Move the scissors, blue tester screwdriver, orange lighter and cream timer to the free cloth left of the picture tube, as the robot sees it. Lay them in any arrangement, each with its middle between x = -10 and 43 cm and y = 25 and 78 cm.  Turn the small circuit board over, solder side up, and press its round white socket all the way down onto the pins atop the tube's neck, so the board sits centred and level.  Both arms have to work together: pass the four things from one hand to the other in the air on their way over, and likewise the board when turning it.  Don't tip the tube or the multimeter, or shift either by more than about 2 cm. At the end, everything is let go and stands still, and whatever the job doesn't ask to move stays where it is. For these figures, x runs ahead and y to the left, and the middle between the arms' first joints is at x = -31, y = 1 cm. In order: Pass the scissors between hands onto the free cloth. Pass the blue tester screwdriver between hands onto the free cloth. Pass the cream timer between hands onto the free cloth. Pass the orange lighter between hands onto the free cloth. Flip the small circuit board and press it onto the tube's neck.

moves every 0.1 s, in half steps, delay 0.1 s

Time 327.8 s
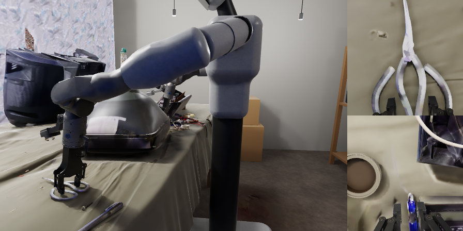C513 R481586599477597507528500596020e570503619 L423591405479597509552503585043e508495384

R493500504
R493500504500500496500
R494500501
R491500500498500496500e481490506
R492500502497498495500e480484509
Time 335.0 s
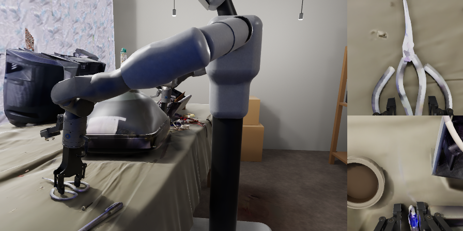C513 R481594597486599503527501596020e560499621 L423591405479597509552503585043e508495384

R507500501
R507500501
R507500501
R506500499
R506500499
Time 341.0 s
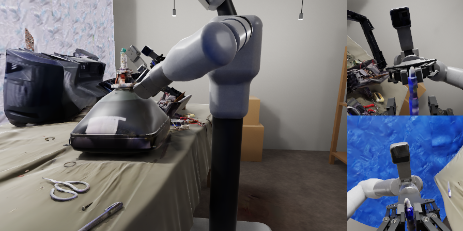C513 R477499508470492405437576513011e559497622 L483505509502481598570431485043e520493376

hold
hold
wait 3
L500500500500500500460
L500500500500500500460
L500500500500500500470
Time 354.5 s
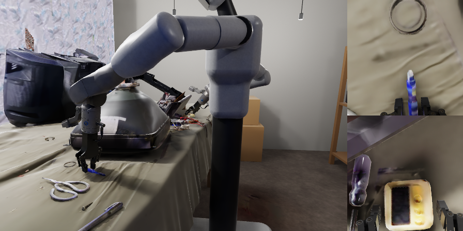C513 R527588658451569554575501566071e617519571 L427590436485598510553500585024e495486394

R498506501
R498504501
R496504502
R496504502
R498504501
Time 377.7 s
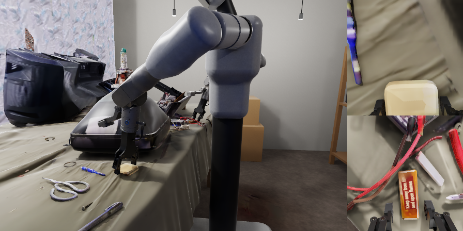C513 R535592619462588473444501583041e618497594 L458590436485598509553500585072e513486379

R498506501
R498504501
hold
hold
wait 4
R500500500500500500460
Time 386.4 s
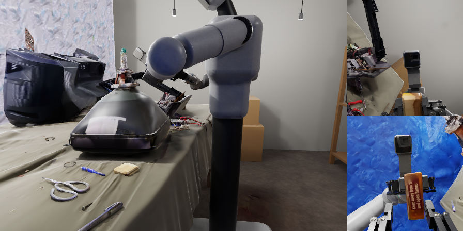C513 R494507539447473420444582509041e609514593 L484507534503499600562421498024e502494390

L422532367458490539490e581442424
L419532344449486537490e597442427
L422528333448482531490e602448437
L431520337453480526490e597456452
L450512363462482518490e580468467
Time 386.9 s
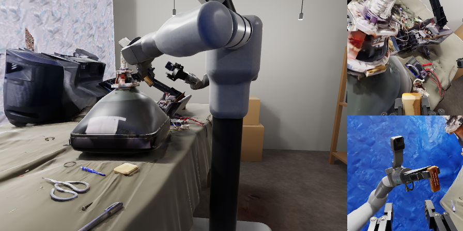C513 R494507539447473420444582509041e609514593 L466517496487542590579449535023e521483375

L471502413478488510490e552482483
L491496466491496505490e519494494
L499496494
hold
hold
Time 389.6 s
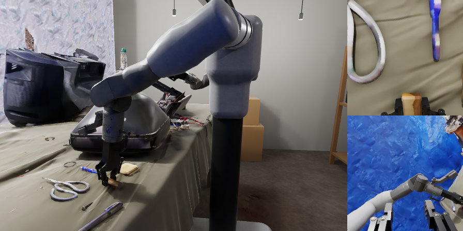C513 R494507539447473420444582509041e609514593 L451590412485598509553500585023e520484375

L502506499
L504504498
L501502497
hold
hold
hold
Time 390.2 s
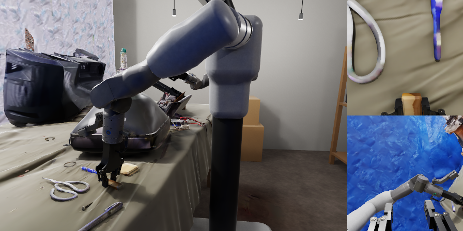C513 R494507539447473420444582509041e609514593 L451591411485598509553500585023e520484375

hold
L500498500500500500515
L500496500500500500515
L500496500500500500513
hold
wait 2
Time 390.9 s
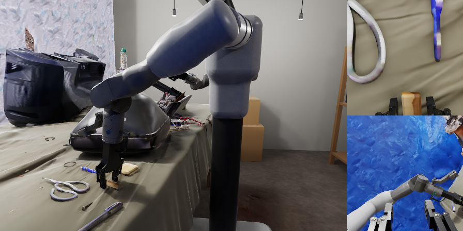C513 R494507539447473420444582509041e610512592 L451590411485599509553500585037e520484375

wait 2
R495520503505506497500e509496495
R489576513521522488500e527482483
R489642534540540478500e551464465
R505688559556550469500e567444452
R534700586563554465500e571428447
R564684604566552466500e568416445
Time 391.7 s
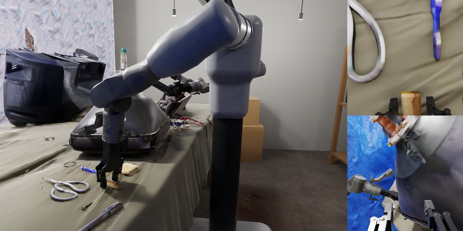C513 R494544551421515441471576559041e620504585 L451590411485599509553500585037e520484375

R585646606562544471500e557414446
R583598589548534476500e542424456
R561554558530520484500e523448471
R528516521512508493500e509476488
R506500506
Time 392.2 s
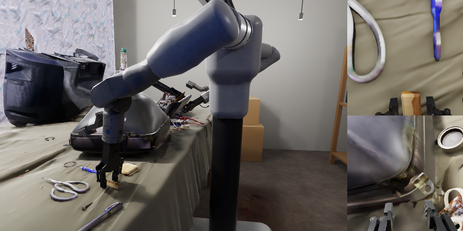C513 R509567570415546474501550586041e629490576 L451590411485598509553500585037e520484375

hold
hold
hold
R504506503502502499500e501500497
R512528509513506495500e502502492
R522554515526510490500e505504484
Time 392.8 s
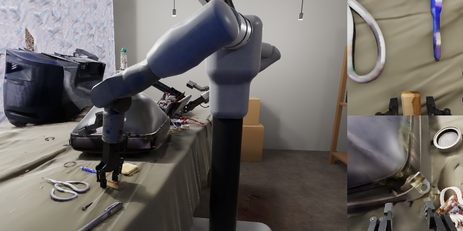C513 R509569571415548478503546589041e630489575 L451590411485598509553500585037e520484375

R530566518535514490500e505508477
R533560518538516490500e507508471
R530546513537516493500e506508469
R524528507536514499500e506508469
R518514499530512502500e503508473
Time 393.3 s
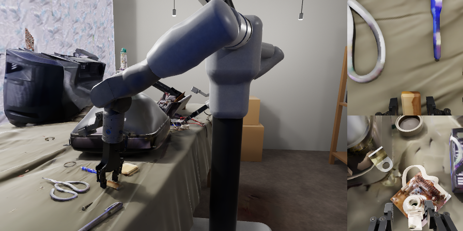C513 R517582576418556508517511598041e631490569 L451590411485598509553500585037e520484375

R513504495523510504500e504506477
R506500494513506502500e501504486
R504502495e502502495
hold
hold
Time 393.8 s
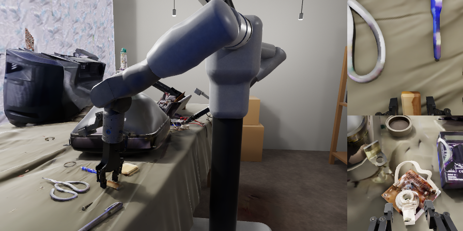C513 R518582576417553519522500598041e632491566 L451590411485598509553500585037e520484375

hold
hold
R502506499500500500489
R504512500500502500489
R504512500500502500492
R502512499
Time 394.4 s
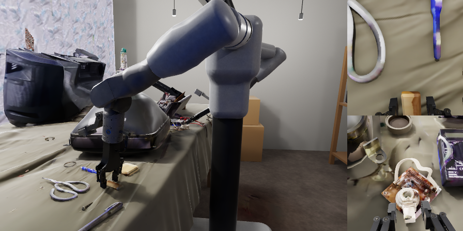C513 R519583575418553519523500597031e631492565 L451590411485598509553500585037e520484375

R500512500
R500512500
R500510500
R500510500
R500508500
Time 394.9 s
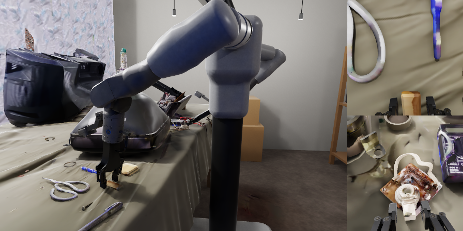C513 R519586576418553519523500597031e631494565 L451590411485598509553500585037e520484375

R499508498
R499508498
R500506500
R500506500
R499506498
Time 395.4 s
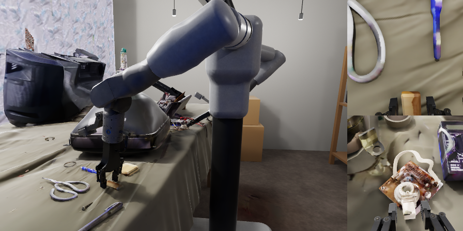C513 R519588576418553520523500597031e631495565 L451590411485598509553500585037e520484375

R499508498
R499508498
R502506499
R501506497
R499508498
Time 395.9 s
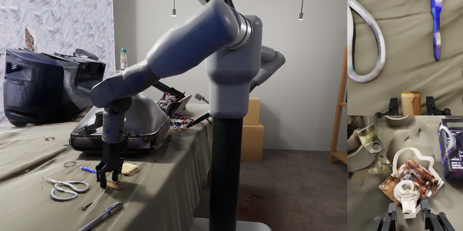C513 R519589576418553520523500597031e630497565 L451590411485598509553500585037e520484375

R499506498
hold
hold
hold
hold
R500500500498500501469
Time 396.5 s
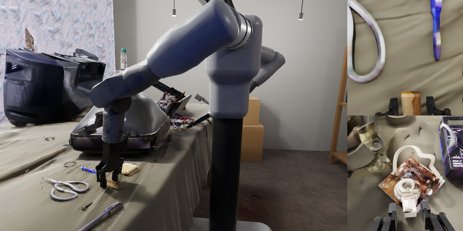C513 R519590575418553519523500597031e630497565 L451590411485598509553500585037e520484375

R500500500500500500469
R501502502500500500481
R501500502500500500485
R501500502500500500485
R500500500500500500485
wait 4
R504476498 L500478500
R509452495 L500454500
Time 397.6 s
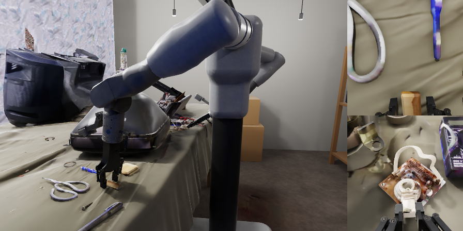C513 R519589575418553519523500597016e631495565 L451589411486599509553500585037e522483374

R504420495501498502490 L500430530513504507500
R497404495502496504490 L506420556524508510500
R479414486506488515490 L511422567526512511500
R466434475511482524490 L512426571527512512500
R460448472513478527490 L512436568526512511500
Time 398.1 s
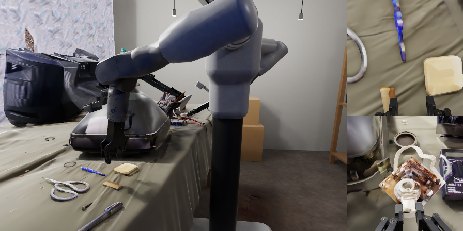C513 R516569572411544515516497599016e633485566 L454571424481594528559489580037e530480371

R459454470513478527490 L511442562524510510500
R459456470514478529490e493532504 L510442560524510510500
R458454468512478530490 L511442562525510509500
R458454473513480527490 L510442560524510510500
R457452471514478529490 L510442560524512510500
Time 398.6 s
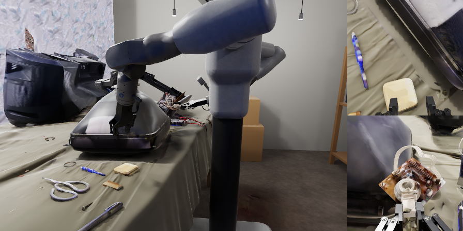C513 R506557565402520500498488599016e631492569 L457556440477584550567477570037e537478370

R456450469512478530490 L511440562525512512500
R455450468514478529490 L512438564525512512500
R455444463515478531490 L512434568526514511500
R456442461513480532490 L512432571526516511500
R456438458513482532490 L511432569527516512500
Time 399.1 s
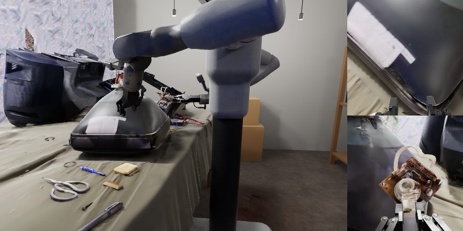C513 R495544556402494482484473595016e626503573 L460540457477567570578469555037e540478369

R456436453513480532490 L512432571527518512500
R457436451512482530490 L511432569525518512500
R459436450512484530490 L510432572526518513500
R459432447510484531490 L510432572526518513500
R459430447510484531490 L512434571525520512500
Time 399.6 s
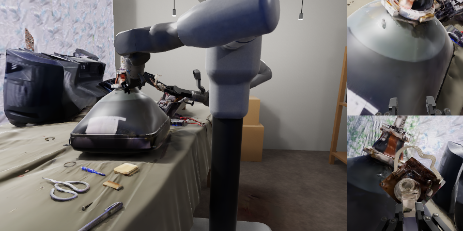C513 R485529544410473466479458588016e617516574 L463522475483546587588468534037e536478370

R459426442511484533490 L510430572526520513500
R460424440511486533490 L506432570524518514500
R459422438510488531490 L505434568523518513500
R459422438510488531490 L508432569523520513500
R461420437508488532490 L508432569524520514500
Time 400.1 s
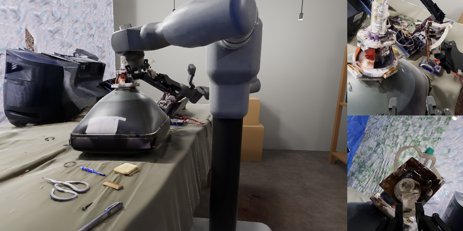C513 R475511528425455452482444581016e603530574 L465504493495524597596473512037e526479373

R460420435508488532490 L508432569526520513500
R476450461506492519490 L504462541516512507500
R493480488502498508490 L501492513
L496502500
hold
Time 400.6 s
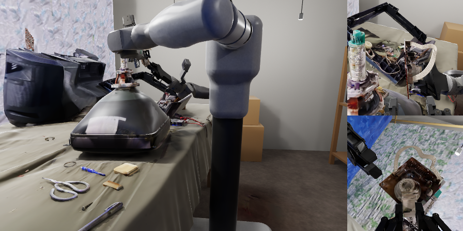C513 R470501520434448446486438577016e591538573 L466496501502513599598479500037e518479376

hold
hold
hold
L498504522e484502509
L497508561498500496500e453504526
L501510572e444506531
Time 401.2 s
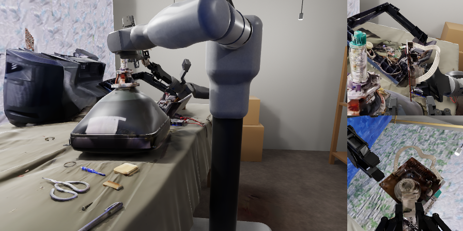C513 R470501520434447446486438577016e591538573 L465496507502513599598478501037e515479377

L504506541e469504519
L500502509
hold
hold
hold
L497500499500500500463
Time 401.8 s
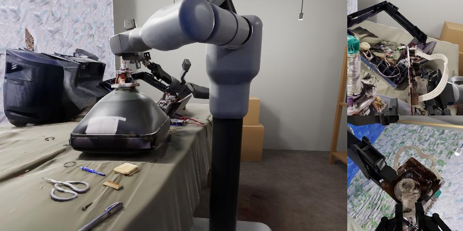C513 R470501520434447446486438577016e591538573 L466497512503514599597477500037e510480380

L498500501500500500463
L500500500500500500476
L503500501500500500495
hold
hold
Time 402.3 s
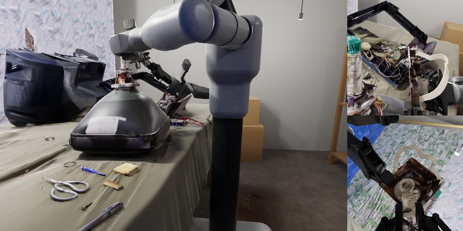C513 R470501520434447446486438577016e591538573 L465497512503514599597477501002e510480380

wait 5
R501500502500500500521
R501502502500500500521
R501502502500500500518
R501502502500500500505
hold
hold
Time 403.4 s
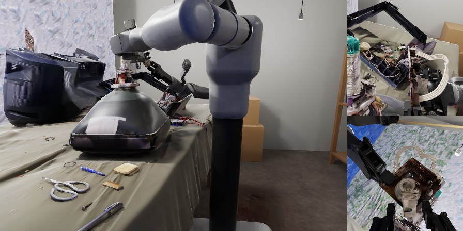C513 R470501520434447446486438577035e593537573 L466497512503514599597477500002e510480380

hold
R510510510e510492506
R531526527e532480512
R537532530e537476514
R520522516e523484508
R505508504
hold
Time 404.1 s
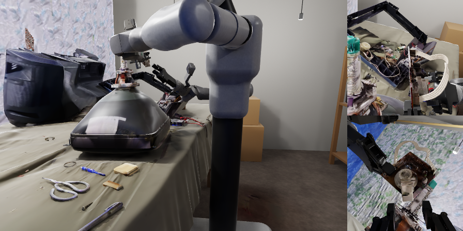C513 R476505525434447446486438577035e597535575 L466497512503514599597477500002e510480380

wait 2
L498498501e498500501
L497496504499502507499e496502502
L496492509500502516499e491504505
L496488514501504522499e490508508
L493484516502506529499e487512509
L492480518503506535499e483514511
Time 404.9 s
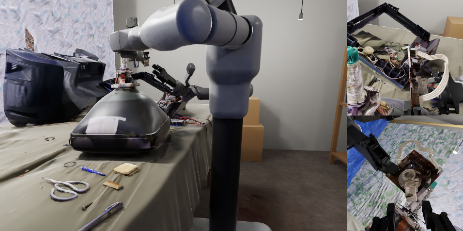C513 R476505525434447446486438577035e597535575 L464496514503515599600493498002e508482382

L491476521506506540499e483516514
L492472523505508543499e481518515
L490468524505508547499e480522518
L490462524507508551499e479524520
L490462524508506552499e481528520
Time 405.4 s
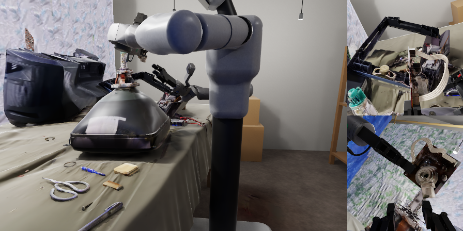C513 R476505525434447446486438577035e597535575 L462489519504512599593535492002e503486386

L488462520508506552499e482530521
L487460518508506552499e483532523
L484460516507504553499e484534525
L482462512507502553499e486536524
L479464507508500552499e489536522
